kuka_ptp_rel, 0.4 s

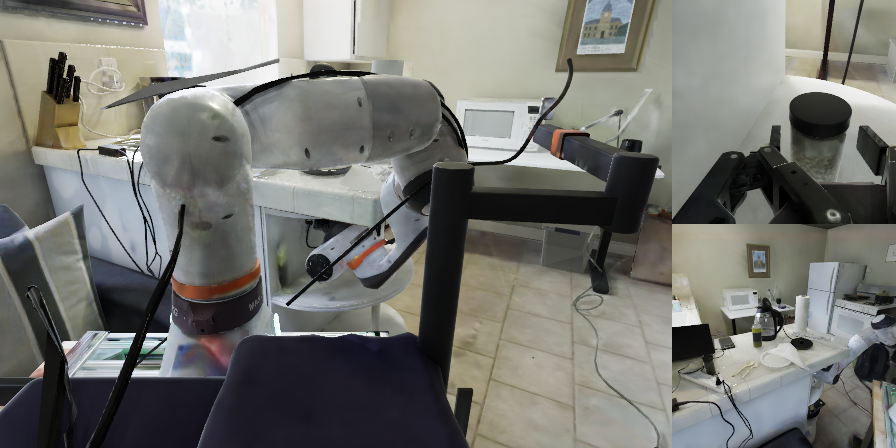R joints -76 86 47 -108 151 129 -46, 660 -200 -255, 94 -25 -25, -26 -97 -1, 64. Camera -473 -164 239, 94 1 -35, 1 -100 0

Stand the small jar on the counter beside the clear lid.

PTP_REL {A1 0.74, A2 -0.72, A3 -0.49, A4 -0.09, A5 0.61, A6 -0.56, A7 0.60}
GRIP(23.8)
